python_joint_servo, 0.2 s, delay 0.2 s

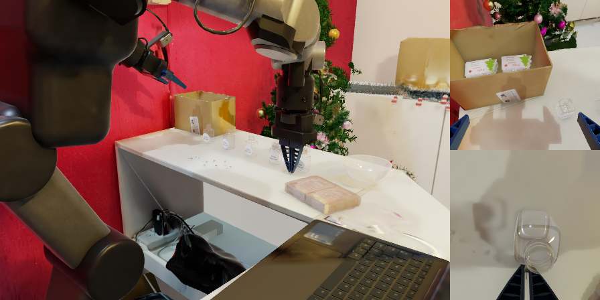R joints -66 -47 68 -66 104 -73 126, 440 -232 19, 0 -1 -100, -3 -100 1, 4. L joints -5 10 5 -137 -163 -79 -88, 441 214 184, 81 -13 -58, -16 -99 0, 101. Camera -386 -770 383, 70 65 -31, 68 -73 0
right.servo_j([-1.158, -0.825, 1.191, -1.148, 1.813, -1.267, 2.206])
right.gripper.move(0.004)
left.servo_j([-0.093, 0.178, 0.085, -2.385, -2.850, -1.386, -1.537])
left.gripper.move(0.101)

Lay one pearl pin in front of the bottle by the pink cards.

right.servo_j([-1.152, -0.813, 1.189, -1.126, 1.812, -1.257, 2.204])
right.gripper.move(0.000)
